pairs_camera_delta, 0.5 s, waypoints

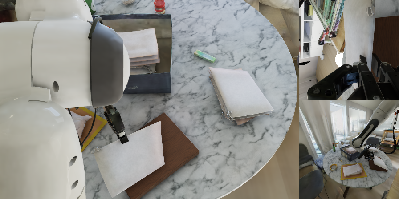R -73 115 864, 43 90 2, -22 8 97, 17. Camera 869, -9 -55 -83

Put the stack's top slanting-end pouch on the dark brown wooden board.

position x=+2 y=+8 z=+31 rotation rx=+1.2 ry=+2.3 rz=+0.5 grip=-17
